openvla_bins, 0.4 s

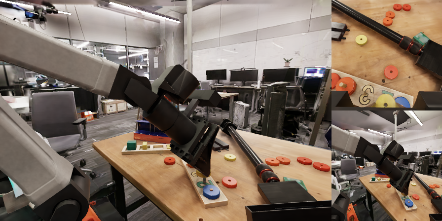R 82 139 390, 70 59 41, 43 11 -89, 32. Camera 276, -3 -98 -21

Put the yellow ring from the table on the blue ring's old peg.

130 131 133 139 138 136 0
